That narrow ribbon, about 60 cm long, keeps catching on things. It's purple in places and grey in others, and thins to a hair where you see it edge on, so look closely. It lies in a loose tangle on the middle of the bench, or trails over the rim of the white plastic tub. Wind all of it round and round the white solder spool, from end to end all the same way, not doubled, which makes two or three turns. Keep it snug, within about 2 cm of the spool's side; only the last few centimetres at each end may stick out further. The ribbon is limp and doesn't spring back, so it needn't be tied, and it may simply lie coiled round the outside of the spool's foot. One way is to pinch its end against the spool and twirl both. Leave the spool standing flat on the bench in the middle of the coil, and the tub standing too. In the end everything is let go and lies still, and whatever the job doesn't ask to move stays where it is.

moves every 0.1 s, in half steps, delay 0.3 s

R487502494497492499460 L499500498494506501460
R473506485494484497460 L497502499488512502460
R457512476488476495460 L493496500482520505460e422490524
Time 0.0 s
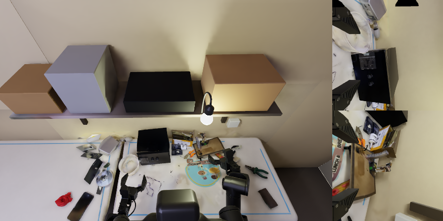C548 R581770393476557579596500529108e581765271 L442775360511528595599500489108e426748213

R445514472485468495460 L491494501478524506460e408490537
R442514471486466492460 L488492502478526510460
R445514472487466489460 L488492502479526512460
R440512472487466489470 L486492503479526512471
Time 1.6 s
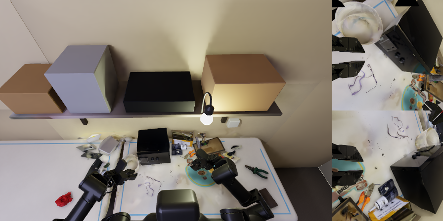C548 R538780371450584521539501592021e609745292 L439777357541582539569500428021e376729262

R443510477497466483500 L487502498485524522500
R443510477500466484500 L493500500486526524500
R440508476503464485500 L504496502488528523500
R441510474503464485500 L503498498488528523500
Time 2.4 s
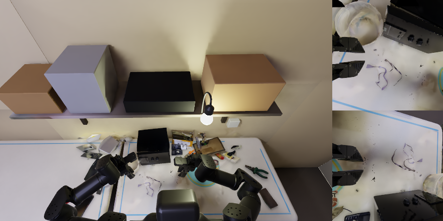C548 R515785358467594497491500600021e602734316 L435777356520598508538500407021e374714289

R441514474505464485500
R442514475507466484500
R441516474508466486500
R441516474508466486500
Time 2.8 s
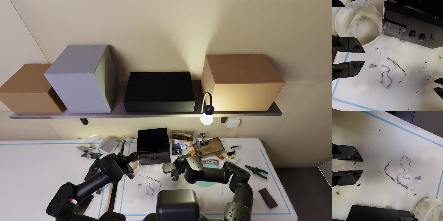C548 R503788353479597492467500594021e591730326 L434778356516598506534500406021e375713292

R444518474510466485500
R443518477511466487500
R451518479508470491500e438472524
R464514486507478492500e453474518
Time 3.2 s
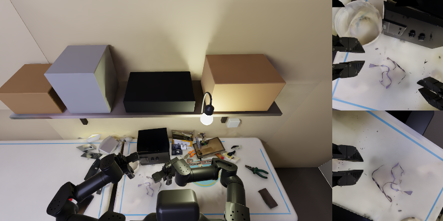C548 R492792347490599493445500584021e578726333 L435778356517598506534500406021e375713292

R479516496506488494500
R486522496503492498500
R491522496503494498500
R493520495
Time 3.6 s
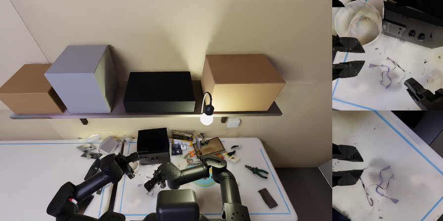C548 R483795343498600497431500572021e567722337 L435778356517598506534500406021e375713292

R493516495501496497500
R494516497
R491514496502496499500 Le498490501
R493514495 Le498488501
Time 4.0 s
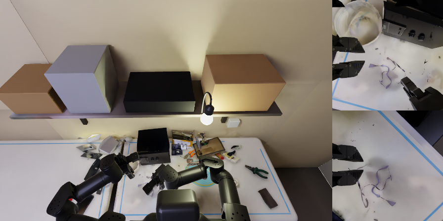C548 R481799343499600499428500570021e564723337 L435778356517598506534500406021e375713292

R495512496500496500500 L494500501
R497508499
hold
hold
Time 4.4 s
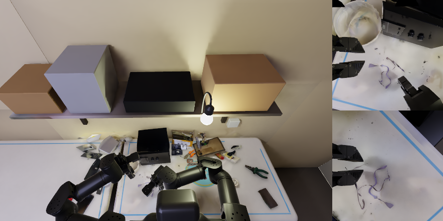C548 R480801342500600500427500568021e562724337 L435778356517598506533500406021e375712292

hold
hold
hold
hold
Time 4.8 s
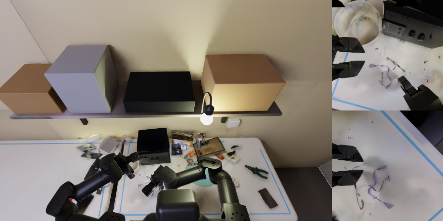C548 R480802342500600500426500567021e562724337 L435778356517598506534500406021e375711292

R500504496
R499508491
R499512491
R499514491
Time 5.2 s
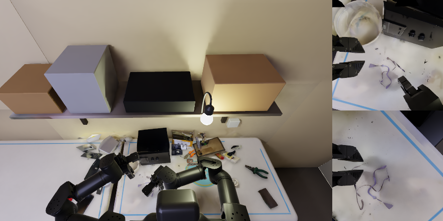C548 R480802342500600500426500567021e562724337 L435778356517598506534500406021e375711292

R500514496
R501514497
R500512500
R500510500
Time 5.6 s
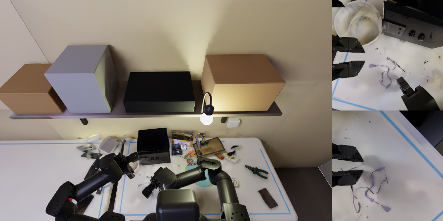C548 R480805340500600500426500567021e562726336 L435778356517598506534500406021e375711292

R500508500
R500508500
R500508500
R498508501
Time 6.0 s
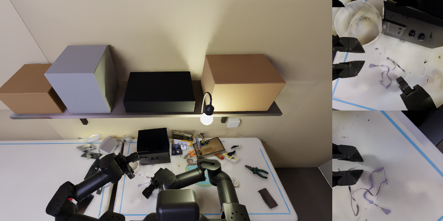C548 R480807340500600500426500567021e562727335 L435778356517598506534500406021e375711292

R498508501
R500508500
R501508502
R501508502
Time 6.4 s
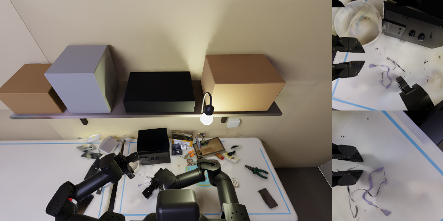C548 R480809340500600500426500567021e562728335 L435778356517598506534500406021e375711292

R501508502e502514492
R500500500
R500500500
hold
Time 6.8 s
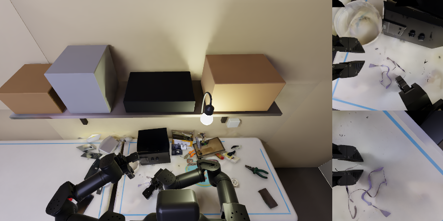C548 R479809340500600500426500567021e562728335 L435778356517598506534500406021e375711292

hold
R502502499
R502504499
R502504499500500500479
R502504499500500500479
R502498499500498500486
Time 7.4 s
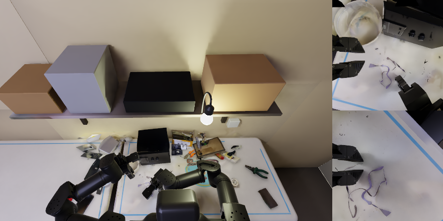C548 R479809341500600500426500567021e562729334 L435778356517598506534500406021e375711292

hold
hold
hold
R504476502 L501510497500502500500
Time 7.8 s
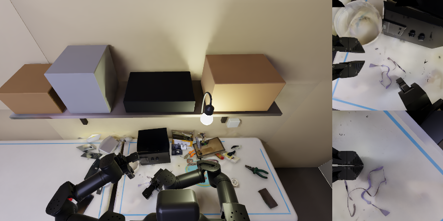C548 R479809340499600500426499567002e562729334 L435778356517598506534500406021e375711292

R504452502500502500500 L500522493499504503500
R524450509500516504500 L503538485498508504500
R547460510499528505500 L505548481497510506500
R561474509496532505500 L508552477497510506500
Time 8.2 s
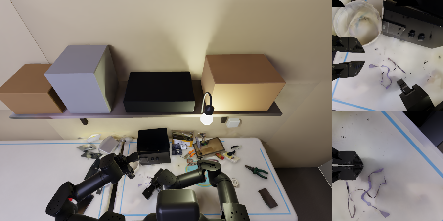C548 R480807340500600499426501567002e563729334 L435779356516598506533500406021e375712292

R556480505495530507500 L513550479496510505500
R559488506495532507500 L516548479497510506500
R559492506495532507500 L517550481497510506500
R534496503499518505500 L514532485498508504500
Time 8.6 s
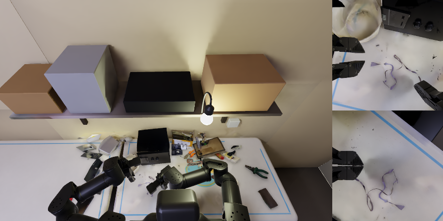C548 R489800341497600498439500579002e571727334 L435788353512599504527501404021e375714292

R530496504499516505500 L515526489496506505500
R533494504499520505500 L517524493498506508500
R538496506498522504500 L521526488497506506500
R519498501499512503500 L514516492
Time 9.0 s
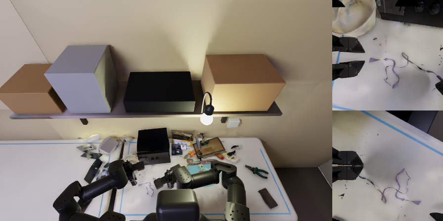C548 R499798342492600496454500589002e581729331 L437795350508600502522500402021e377717294

R515498503499508503500 L511512496499502503500
R515496503500510504500 L511512499
R519498505501512502500 L515512494499502503500
R514498501501508502500 L511510496499502503500
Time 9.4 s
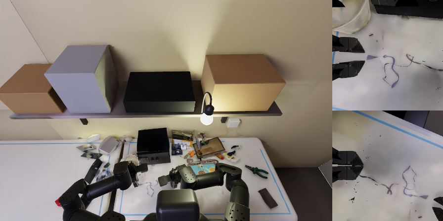C548 R505798343490599496464500593002e586731328 L440799349504600500519500402021e380719298

R514498504499508503500 L511510496499504503500
R515498503499508503500 L511508499
R515498503499508503500 L511508496498502504500
R510498501501506502500 L508506498
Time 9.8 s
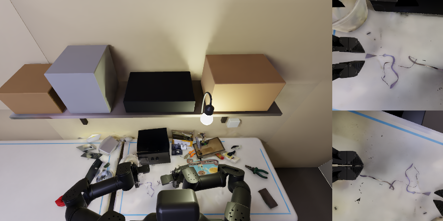C548 R508797343488599496470500595002e589731326 L441802348502600500518500402021e382721300

R504500502 L506504499
hold
hold
hold
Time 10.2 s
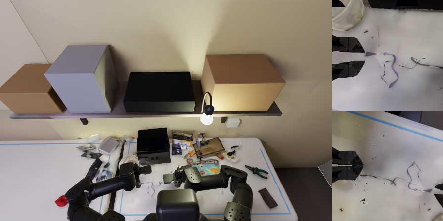C548 R510797343487599497474500597002e592732324 L443803348500600499517499401021e383722302

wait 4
L505502501
L510504506
L508504507
L507504508
L508506507
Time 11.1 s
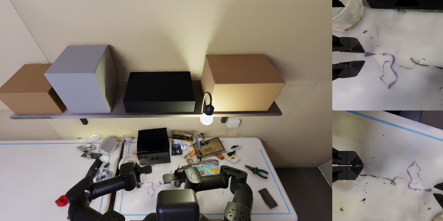C548 R510797344486599497475499597002e592732324 L444803348500600499517499401021e384722303

L508504507
L507506505
L508508507
L507506505
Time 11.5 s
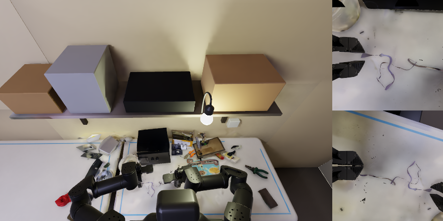C548 R510797344486599497475499597002e592732324 L445804349500600499517499401021e385723305

L504510502
L501514502
Re499510494 L503512501
Re499510494 L501508502
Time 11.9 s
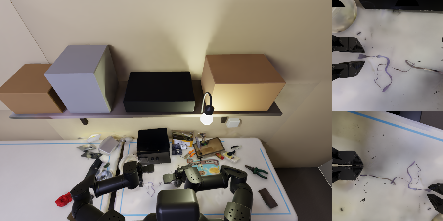C548 R510797344486599497475499597002e592732324 L447806351500600499517499401021e387724306

R500502496 L501506502
L500508500
L501508502
L501506502
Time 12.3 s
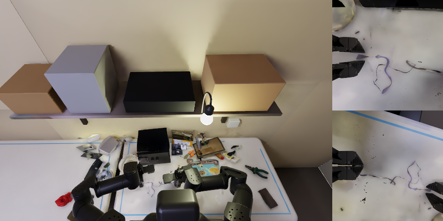C548 R510797344486599497475499597002e592733323 L447808351500600499517499401021e387725306

L502506503
L502508503
L500500500
L500500500
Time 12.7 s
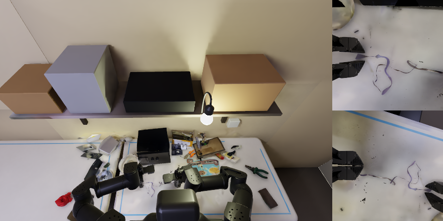C548 R510797344486599497475499597002e592733323 L447809351500600499517499401021e387726306

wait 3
L500504500
L500504500500500500480
L500504500500500500480
L501504495497500499487
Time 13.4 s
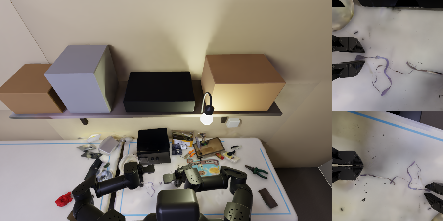C548 R510797344486599497475499597002e592733323 L447809351500600500517500401020e388726306

L502504492
L502504492
L502504492
R509500499 L502498492
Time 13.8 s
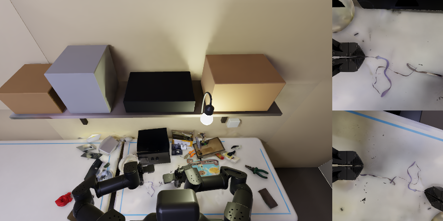C548 R510797344486599497475499597002e592733323 L447809352500600501517501401001e388726306

R517500497 L502492492
R521502497 L500488496
R517502497 L498486501
R516500500 L498488501
R515500498500502500500 L500490500
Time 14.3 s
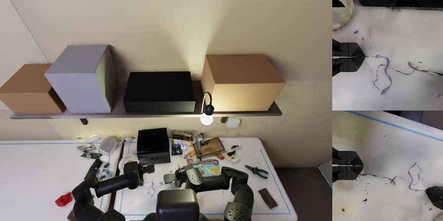C548 R512797343486599497474499597002e594733322 L447809351500600499517499401001e388726306

R517502497 L500490500
R512502498 L499492498
R507500500 L497496499
hold
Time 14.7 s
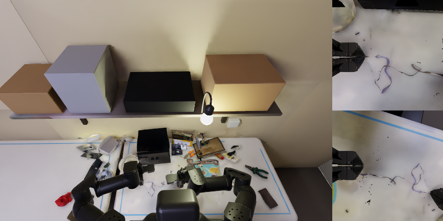C548 R515797343486599497475499597002e596733321 L447807351500600499517499401001e387725306

hold
hold
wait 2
R529502495501502502500 L502486499503500501499
R559504490 L503476498
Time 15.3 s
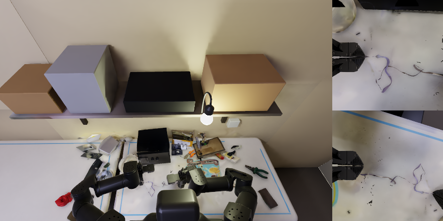C548 R516797343486599497475499597002e598733319 L447806351500600499517499401001e387724306

R574506485498504501500 L503472498
R573504486498504501500 L506478499
R575504487498506501500 L511484499502502499499
R575506487 L515486498
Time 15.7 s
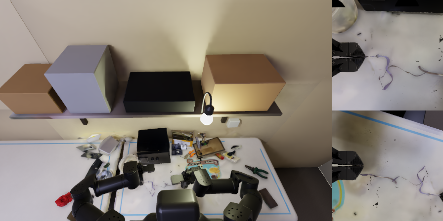C548 R523797342485599498476498597002e605732314 L447803351500600500517500401001e387723307

R575506487498504501500 L523490496501506497499
R575506487 L532492496501510497499
R577504486500506500500 L535496494501510497499
R577504486 L541496495501510497499
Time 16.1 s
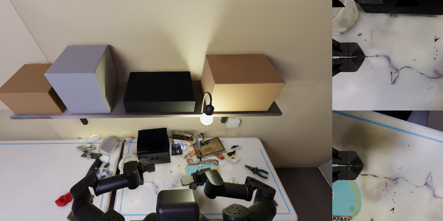C548 R538798339484599498478499598002e618727302 L449800350501600501516500401001e387722308

R577504486498504501500 L544498493501510497499
R578504488 L546498492501512497499
R583506492499506498500e530410460 L551498492500514496499
R582506490 L555498492501514495499
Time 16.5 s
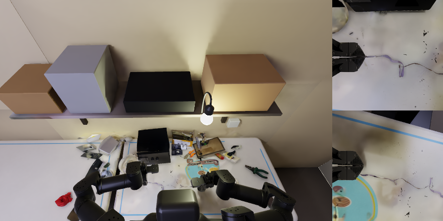C548 R552799337482598498480499598002e629715290 L456799349503600501509500400001e390723311

R581506488499504498500 L557500491501514495499
R581506488499504498500 L557502491500514496499
R583508487497506499500 L557502491500514496499
R583508487497506499500e495420487 L558500492500514496499
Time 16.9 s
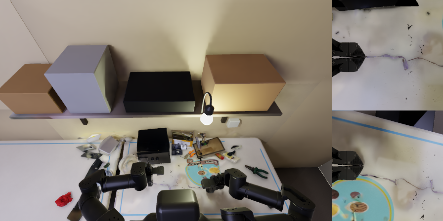C548 R566799335481598498483499598002e634697282 L467798347506600501500501400001e395724315

R583506487e492430491 L558500492500514496499
R584508486499504498500 L558500492500514496499
R582508486497506499500 L555502492500514496499
R583508487497506499500 L555504492500512496499
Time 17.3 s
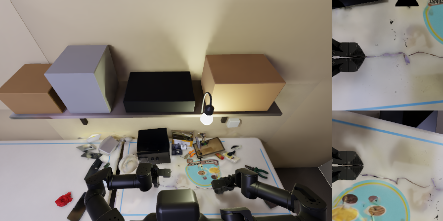C548 R581800333480598498485499599002e634681278 L478799345509600499490500400001e401726319

R580508491500506500500 L555508492500510496499
R582508490500506500500 L557508491500510496499
R582508490497506499500 L556516489499506498499
R580508491497506499500 L554520490
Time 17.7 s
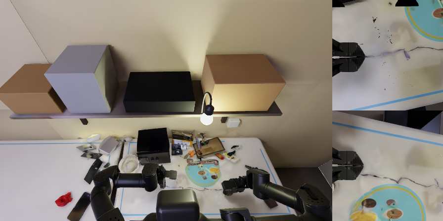C548 R596801331479598498488499599002e633673276 L489799343512599498481500402001e408728323

R574506492 L547522489
R550506495500504500500 L531514494
R541506499500504500500 L520510495
R536506502498504501500 L518510499
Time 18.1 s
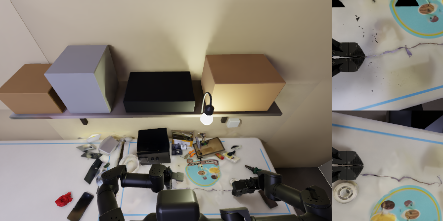C548 R610802330478597499491499600002e633671275 L500802341513599497478500403001e417731326

R537508504498506501500 L519510496
R527506503 L514508497
R523506500 L512506498
R517504502498502501500 L511506499
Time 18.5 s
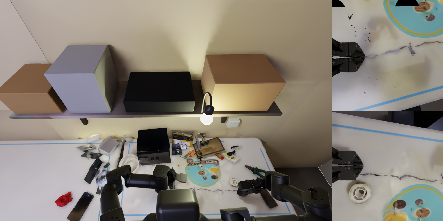C548 R619802330477597499494499600002e633673275 L504804341513599497478500403001e421733327

R516506500 L509506499
R514506501500502500500 L508504498
R516504500500502500500 L508504498
R514504501 L511504499
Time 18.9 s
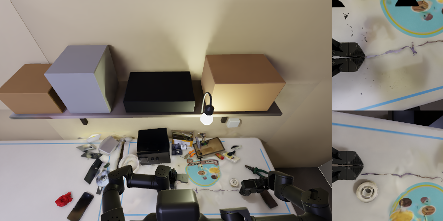C548 R623803331477597499496500600002e634674275 L507805340513599497478500403001e424734327

R509504499 L506504499
R502504499
hold
hold
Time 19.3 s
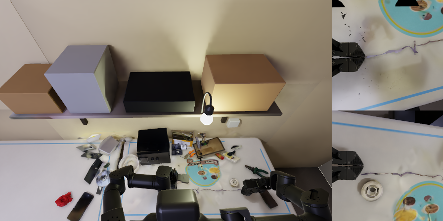C548 R625803331476597500497499600002e634675275 L508805340513599497478500403001e425735327

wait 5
L494500501
L488500502
L487500501
L488500500
L487500501
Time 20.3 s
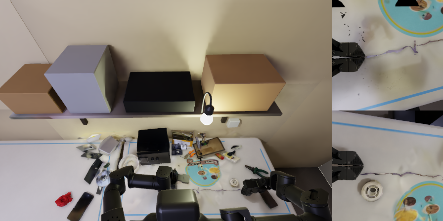C548 R626804331476597500497500600002e634676275 L508805340513599497478500403001e425735327

L488500502
L488500502
L487500501
L487500501
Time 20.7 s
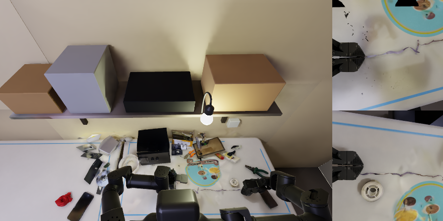C548 R626804331476597500497500600002e634676275 L505806340513599497478500402001e422735326

L488500500
L487500501
L488500502
L488498502
